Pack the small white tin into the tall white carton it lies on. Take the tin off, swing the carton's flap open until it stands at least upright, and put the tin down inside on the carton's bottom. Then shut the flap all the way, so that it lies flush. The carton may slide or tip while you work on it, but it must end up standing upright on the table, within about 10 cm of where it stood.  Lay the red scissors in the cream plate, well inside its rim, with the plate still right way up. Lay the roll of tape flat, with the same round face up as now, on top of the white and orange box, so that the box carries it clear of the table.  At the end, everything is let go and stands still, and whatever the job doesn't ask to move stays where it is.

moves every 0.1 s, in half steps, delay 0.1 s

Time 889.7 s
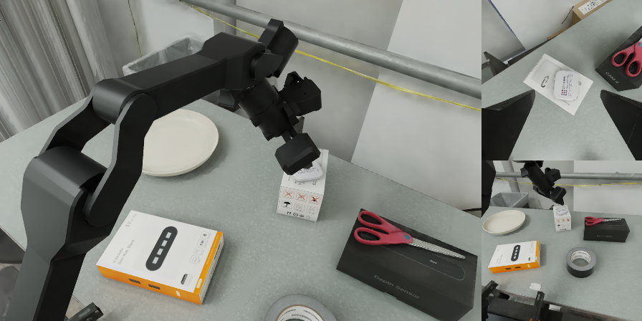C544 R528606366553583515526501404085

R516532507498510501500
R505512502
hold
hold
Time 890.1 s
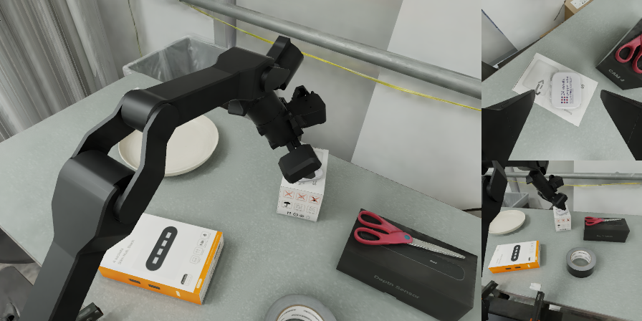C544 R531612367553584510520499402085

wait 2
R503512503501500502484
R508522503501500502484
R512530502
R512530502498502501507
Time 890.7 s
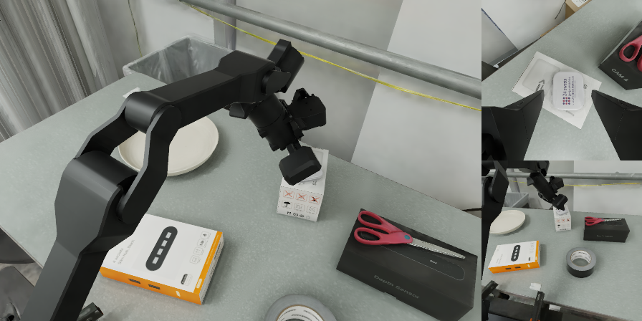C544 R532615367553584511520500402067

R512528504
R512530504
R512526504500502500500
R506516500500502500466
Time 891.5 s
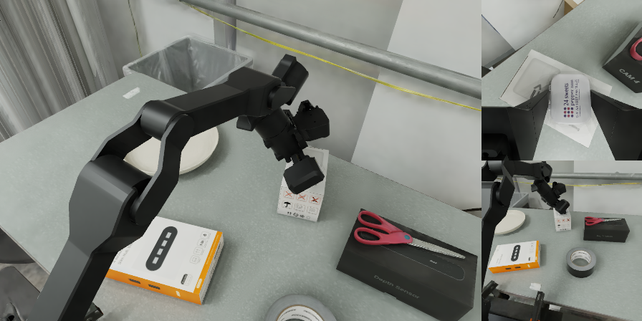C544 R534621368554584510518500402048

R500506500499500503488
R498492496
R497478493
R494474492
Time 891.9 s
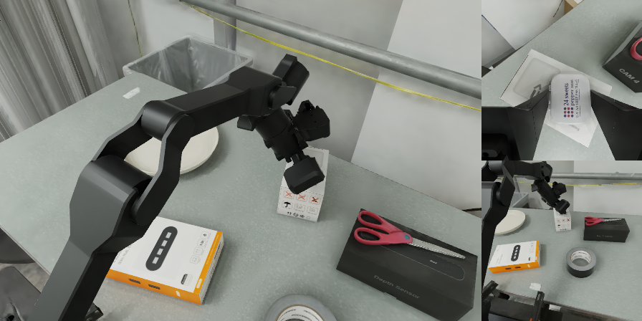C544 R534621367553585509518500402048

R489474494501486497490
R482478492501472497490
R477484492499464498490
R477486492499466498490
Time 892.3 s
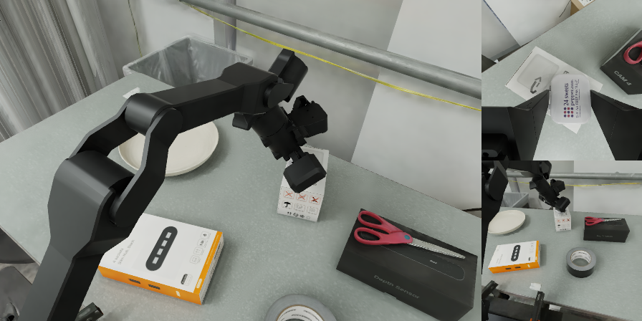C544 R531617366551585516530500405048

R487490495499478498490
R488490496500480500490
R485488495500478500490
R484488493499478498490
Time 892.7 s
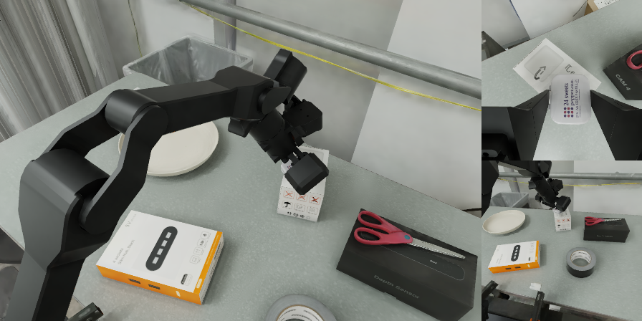C544 R528615364547585524545500411048

R487488495501478497490
R488488496501480497490
R488490496500482500490
R490490498500484500490
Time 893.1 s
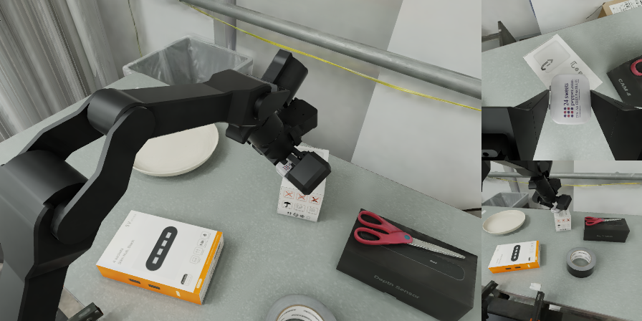C544 R526613363544584531558500419048

R490492496499486498490
R490494498499486498490
R492492497500486500490
R493490499502488499490
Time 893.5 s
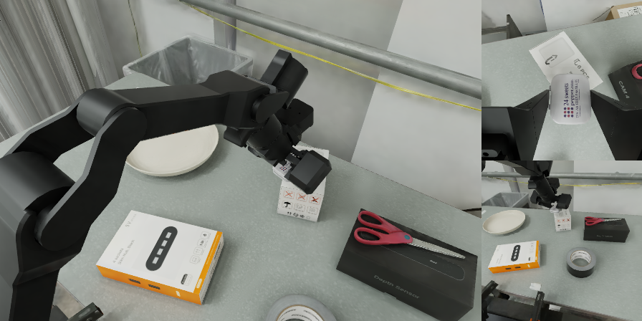C544 R524612362541585535566499425048

R492490497502490499490
R493494499501490497490
R493494499499488498490
R492494497500488500490
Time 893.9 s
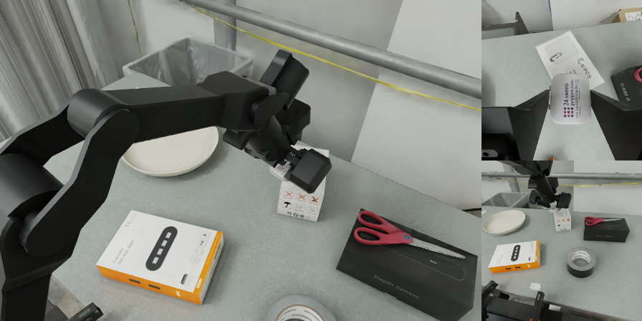C544 R522611362538584538571500430048

R494490496500488500490
R492494497500488500490
R493494499501488497490
R492494497499488498490
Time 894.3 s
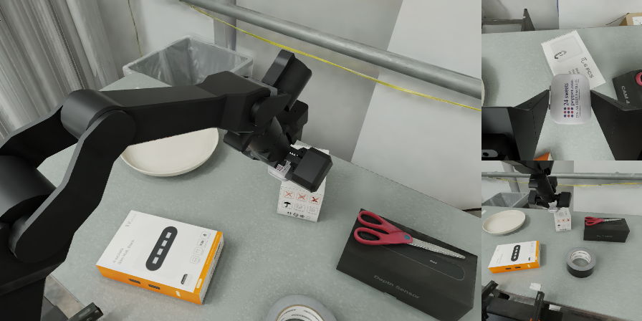C544 R521610361534584541577500436048

R494494500500492500490
R498494501
R500496500
hold
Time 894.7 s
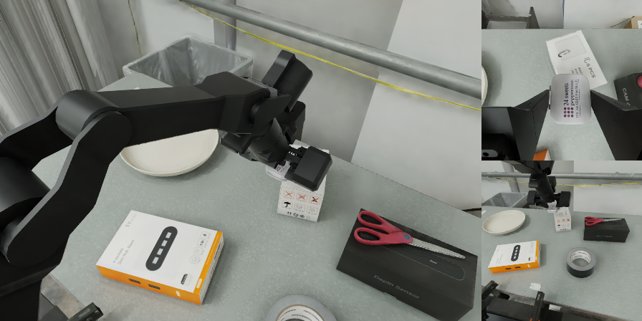C544 R520609360532584543580500440048

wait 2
R490512513
R461548538
R421596561
R389626567499500503490
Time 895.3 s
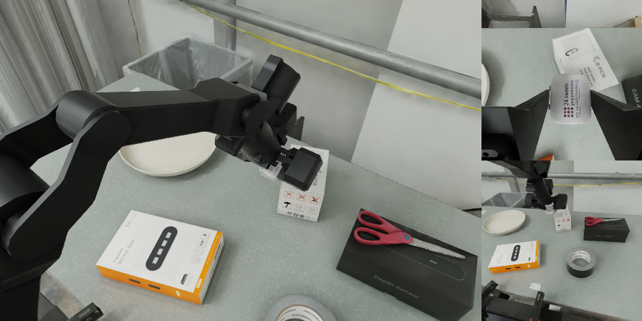C544 R514615365533584543580500440048

R378628557
R388606538
R425568518
R470526506
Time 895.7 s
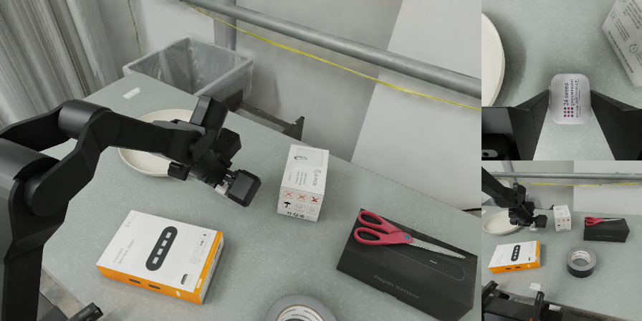C544 R492638374532585543580500440048

R496506502
hold
hold
hold
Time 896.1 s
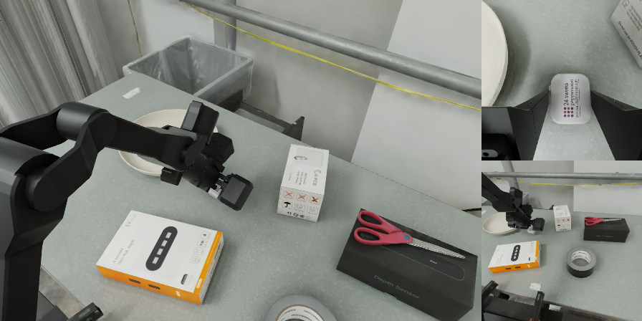C544 R490640374532584543580500440048

hold
R500512500
R498524501
R500532500
R500518500
R500506500500500500517
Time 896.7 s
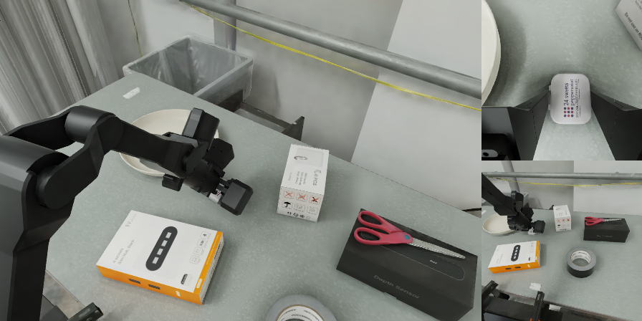C544 R490643375533584543580500440048

R499504498500500500517
R497500499500500500514
R496502500
R496490495
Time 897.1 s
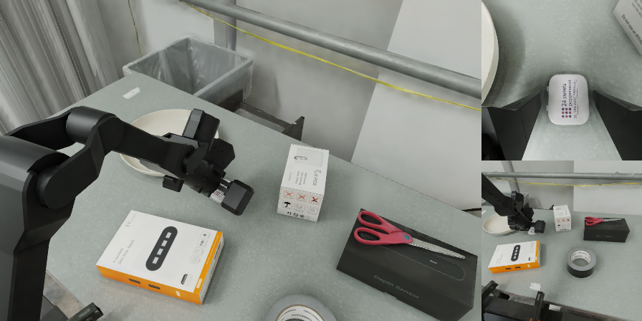C544 R491643375534584543579499439064

R498476494
R498484494
R499482498
R498482496
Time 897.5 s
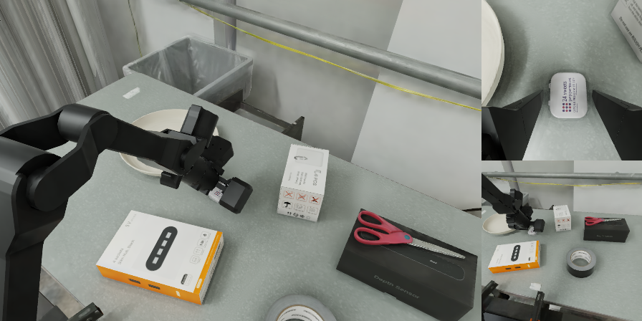C544 R490641374533584542580499440064

R502472499507500495523
R504468500514500488523
R506468500517500484512
R506468500515500485500
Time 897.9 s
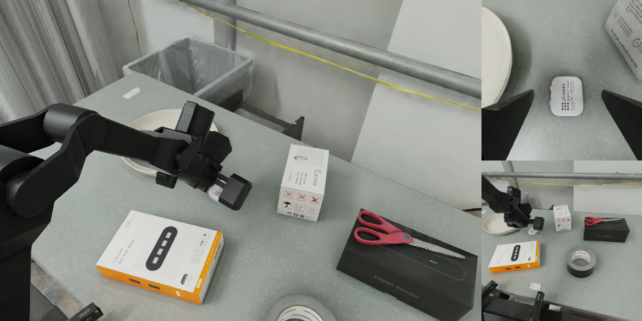C544 R490636373536580547580499440088

R506466500515502485500
R506468500515502485500
R504480500511500489500
R506480498509500490500
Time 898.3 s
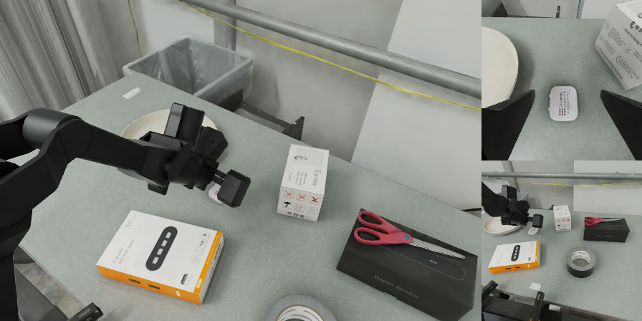C544 R491630374544571555580498439086

R506472498513500488500
R508466499515502485500
R504476500511500491500
R504480498511500489500
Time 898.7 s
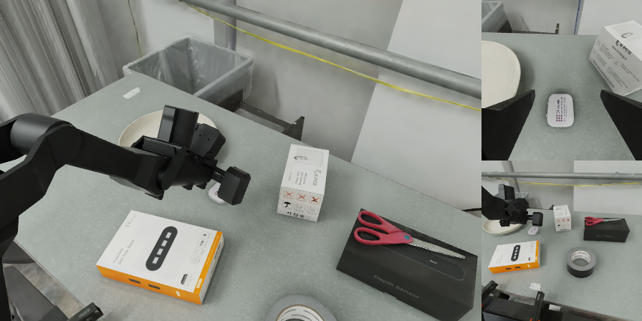C544 R493625374550562561579496439086

R504474498512500487500
R506468500515502485500
R504478500511502491500
R502492499
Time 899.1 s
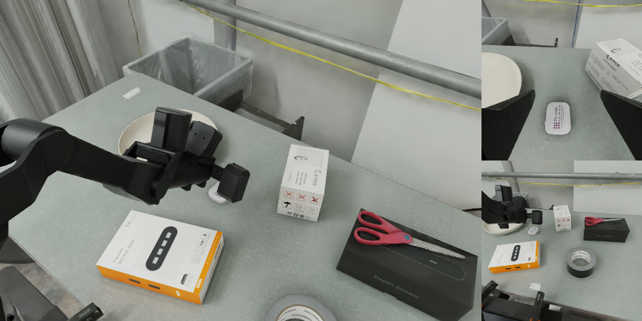C544 R493620374555552566579495439086

hold
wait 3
R522498500
R575492499
R638486489498500501500
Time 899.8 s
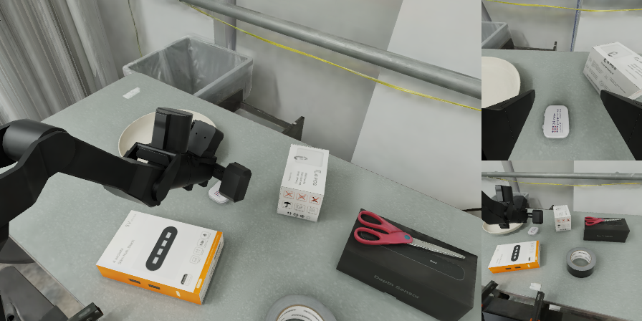C544 R497620374555552566579495438086

R672482472497500499500
R665480460
R615486464501500497500
R547492483
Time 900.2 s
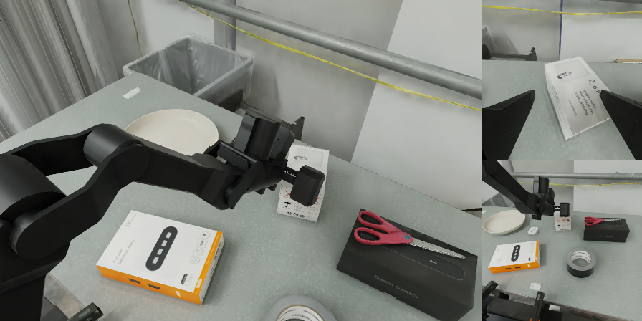C544 R528617368555553565578495438086

R506498500
hold
hold
hold
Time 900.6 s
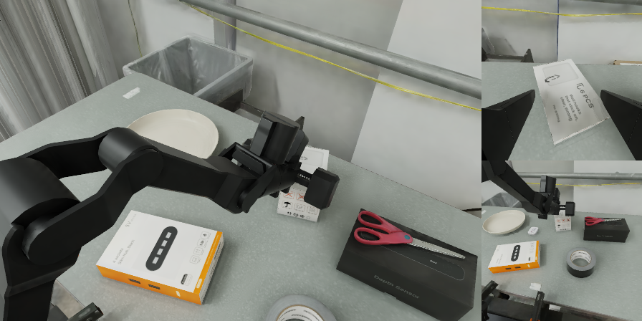C544 R531617367555552566579495439086

hold
R500510500
R502522499
R501520497
R498522496
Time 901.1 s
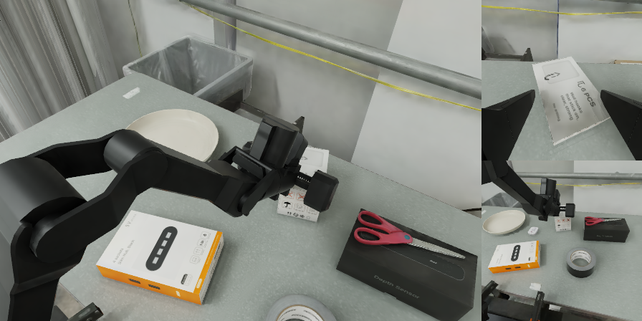C544 R531620367555552566579495439086

R496524495
R493530494
R492536492
R493528494
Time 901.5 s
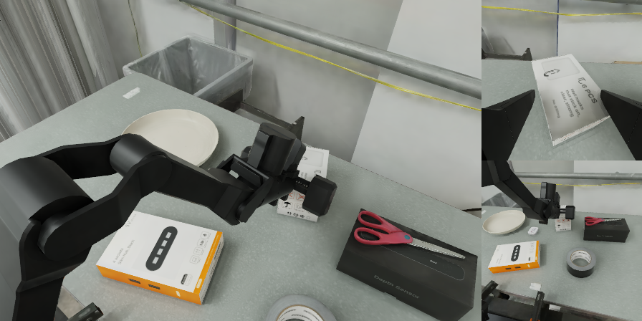C544 R531621367556549567579494438086

R492532492
R492538492
R495534489495500504495
R497530488496500506495
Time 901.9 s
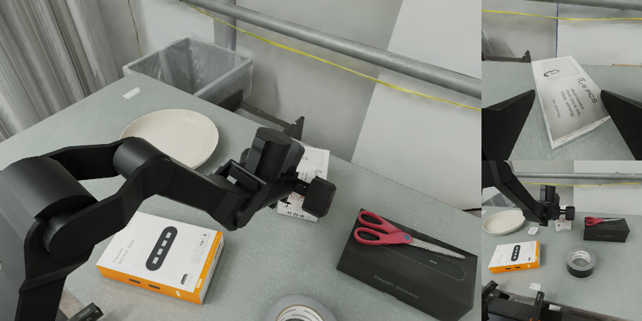C544 R531621367558546568578493438084

R496530491494500507493
R494530492494500507500
R493528494496500506500
R492530492494500507500
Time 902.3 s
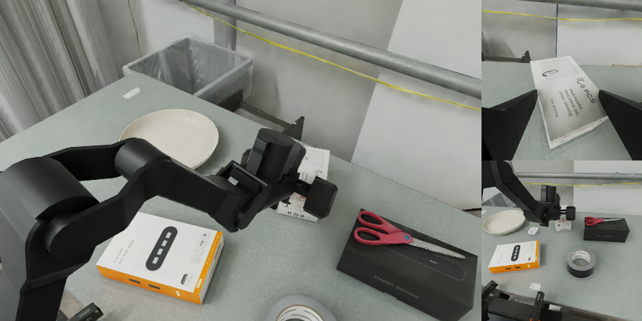C544 R531621366557546568578493438079

R492530492494500507500
R492530492494500507495
R492528492496502506506
R492528492496500506500
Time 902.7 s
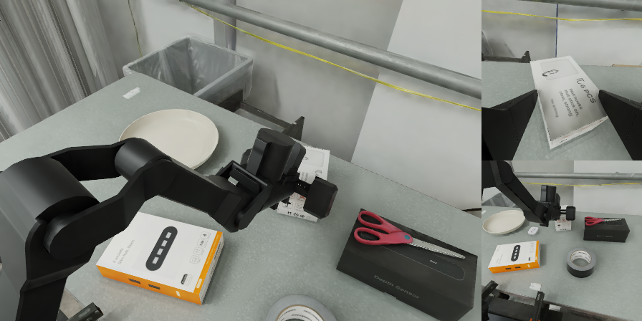C544 R531621366557546568578493438079

R493530494494500507500
R493528494494500507500
R494528492494500507500
R494528492496500506500
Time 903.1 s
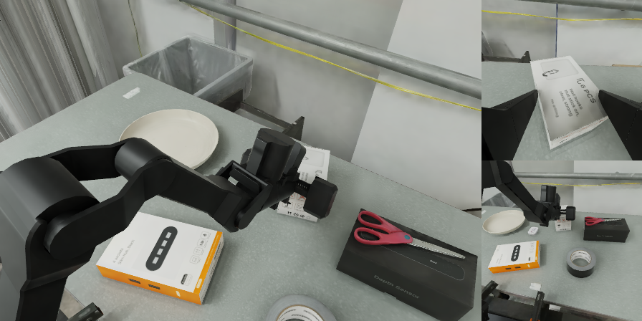C544 R531621366557546568578493438078

R492530492496500506500
R492530492494500507500
R494530492493502505500
R494524492499500518500
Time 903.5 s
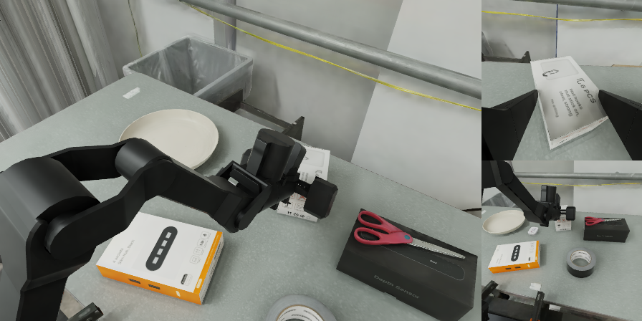C544 R531621366557546568578493438078

R494516492503500533500
R496514491506498541500
R492516492506498541500
R495514493505498539500
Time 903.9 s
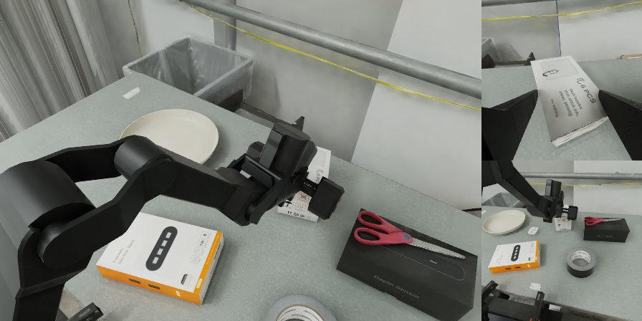C544 R532619366549551571579510439078

R495514493503500540500
R495514493506498541500
R496518491506498541500
R497510493501500528500
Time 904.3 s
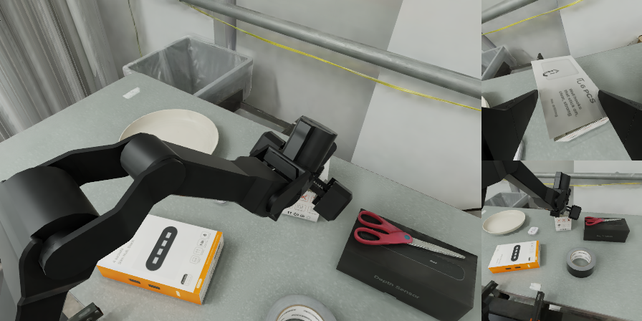C544 R533616366535556575575531441078

R496502495497500514500
R498498496496500506500
R501492497495500504506
R501486497
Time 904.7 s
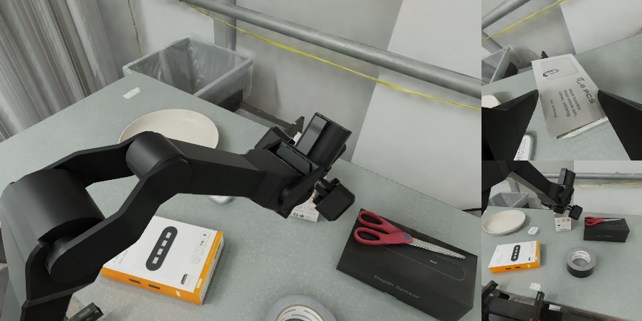C544 R533615365529559575572538442076

R504478498499502503506
R504476500501500502506
R498478496498496486500
R494486492494492470493
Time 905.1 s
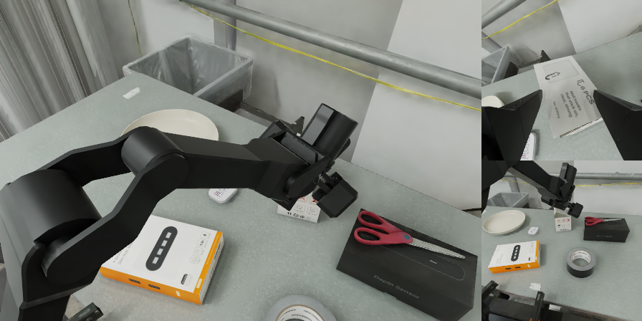C544 R533612365528562574571538441066

R491490489491488463493
R493488488491488463493
R490490487494490464493
R490490487494490464493
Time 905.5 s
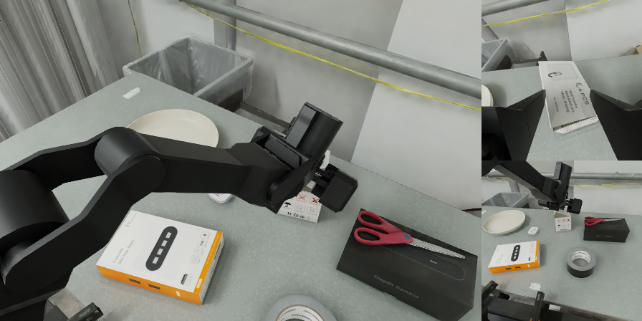C544 R531610363537557573582517446053

R490492487494490464493
R490492487492488464493
R489494485492490464495
R489494485494490464494
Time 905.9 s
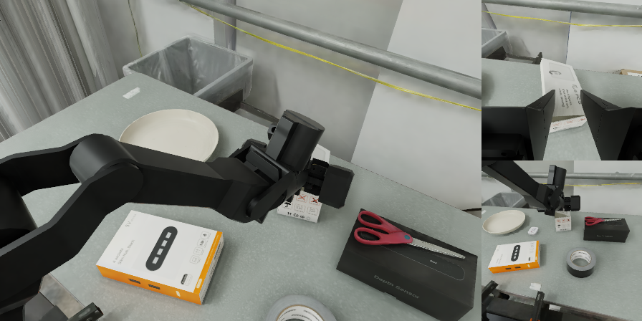C544 R530608360544550574588493452036

R489496485494490464493
R489498485492488464494
R489500485492488464500
R489504485494488464494
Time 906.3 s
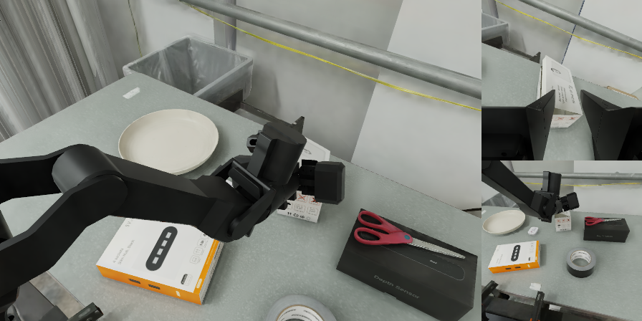C544 R527607357549541576587469461026

R488510487493490462507
R491510489494490464500
R494508492495494478500
R496508495496494480500
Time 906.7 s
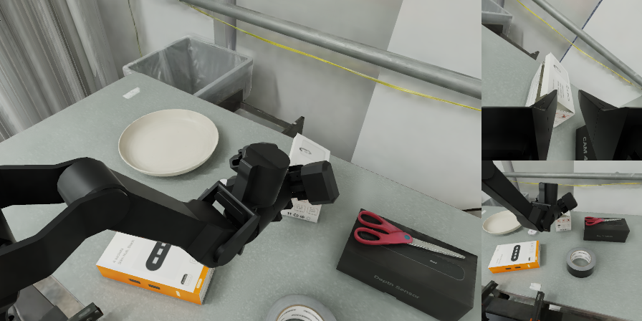C544 R526608355552532579579447469027

R496510495495494478500
R495514493495492478500
R496512495496492480500
R497514497494494481500
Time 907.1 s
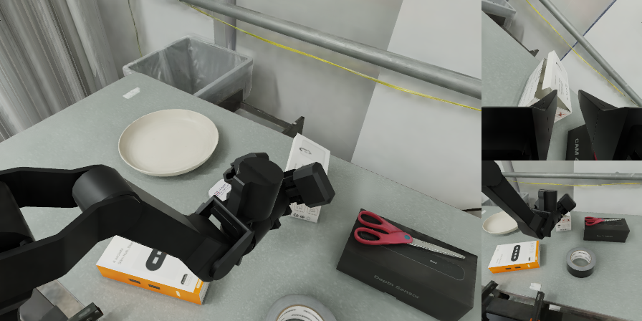C544 R525610354552527581572435475027

R497510499496494480500
R498510496496496484500
R498510496496496484500
R498510496496496484500
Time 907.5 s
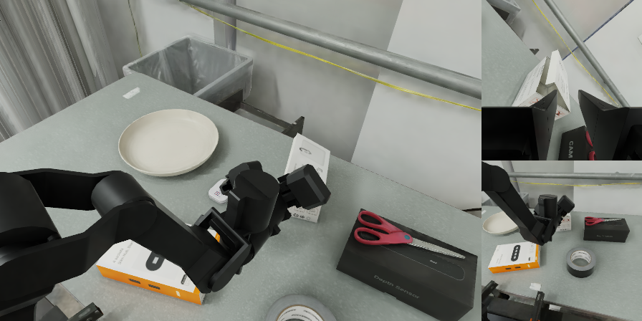C544 R524612354552522582564426479027

R497510499497494482500
R497510499498494484500
R497508499497496488500
R499508498497496488500
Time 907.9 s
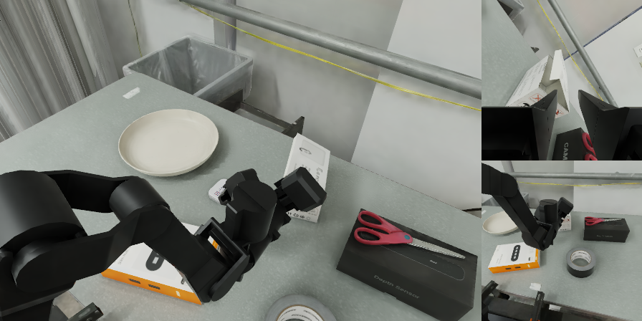C544 R524613354551518584556419483027

R499508498497496486500
R499510498498494484500
R499510498497494482500
R497510499497496488500
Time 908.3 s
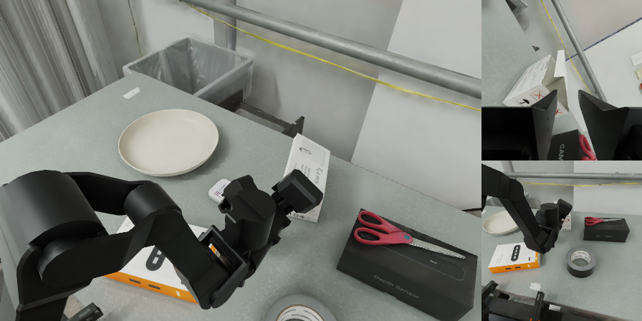C544 R524615353550514586548414486027

R500504500
hold
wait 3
R506502508
R516504517
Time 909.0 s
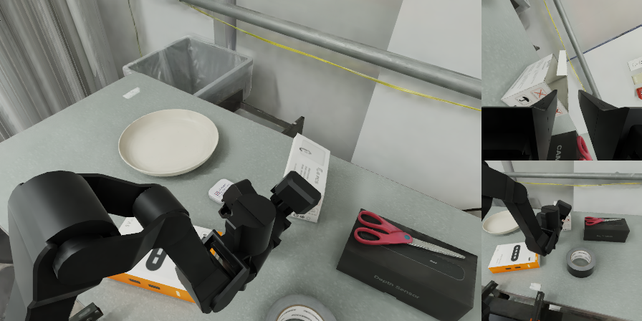C544 R524616353549513586545411487027

R520506522
R514504514
R511502515
R511502521
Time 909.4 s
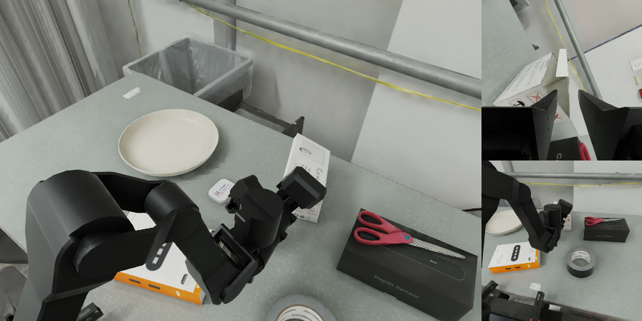C544 R527617357549513586545412488027

R516502524
R517502525
R511502517
R505502507500500500495
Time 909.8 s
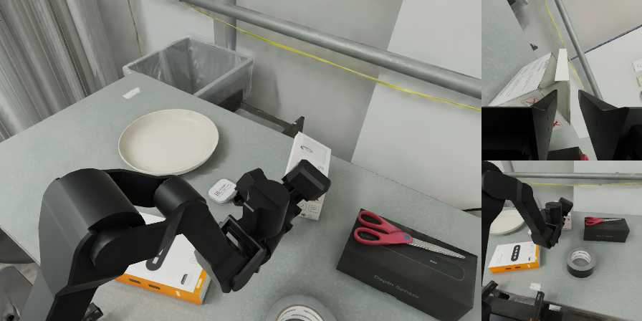C544 R530617361549513586545411488027

R501502502500500500495
R501500502500500500490
R500500500500500500491
R500500500500500500492
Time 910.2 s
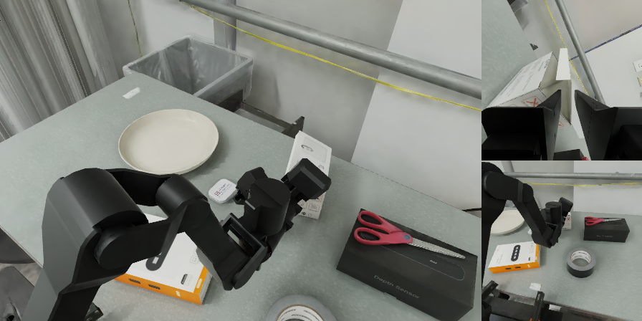C544 R530617362549513586545412488005

R500502500500500500495
R500500500500500500495
hold
hold
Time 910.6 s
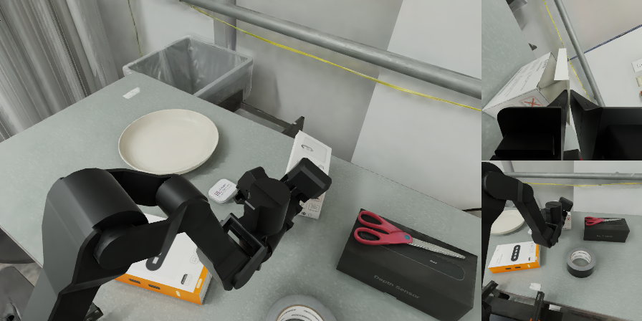C544 R530617362549512586544411487002

hold
R502492499505504513500
R504484498509508527500
R504480498512510534500
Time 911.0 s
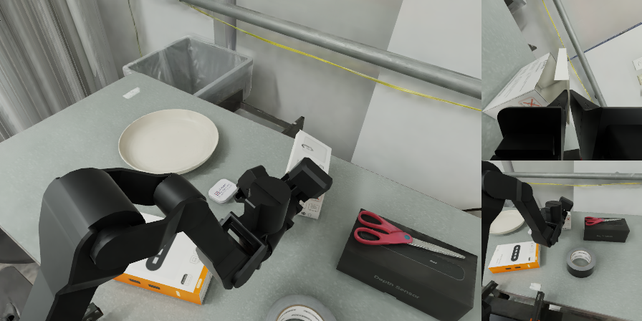C544 R530616362550514586549414485002

R506480498511512532500
R504484498513512531500
R504484500513510531500
R507486497516510533500
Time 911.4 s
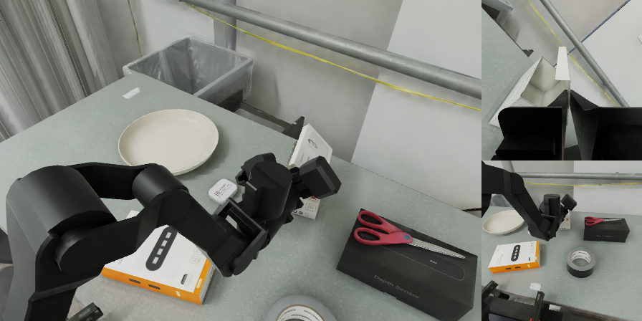C544 R531613362554519582565429474001

R507486497515510531500
R508486494517512530500
R507486495517512530500
R501488491517512530500
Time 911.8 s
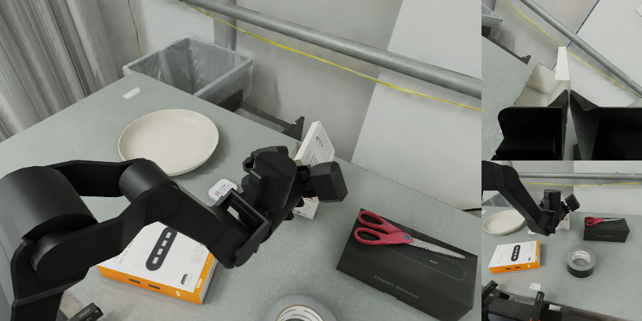C544 R532611361556523580576448462001

R493490488517510530500
R492492486519510529500
R490494487519510529500
R489494485520512528500
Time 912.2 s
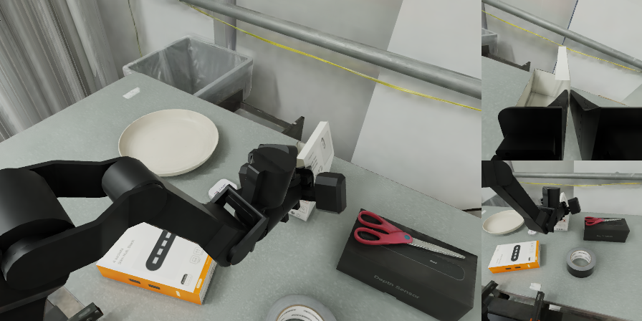C544 R531609359557526578581470450001

R489496483520512528500
R489496483520510528500
R491498482520508528500
R493500483520504528500
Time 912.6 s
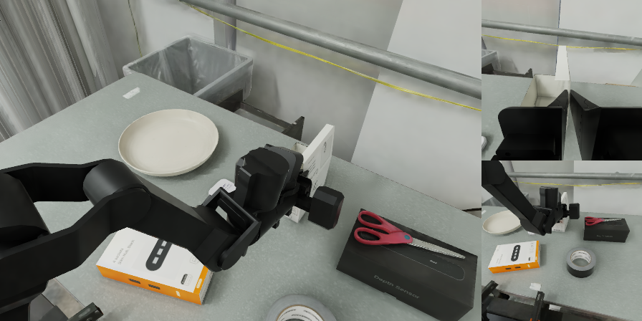C544 R530609355559527576580493441001

R495500483521502526500
R494500485521498526500
R493502483521498526500
R488502487513498516500
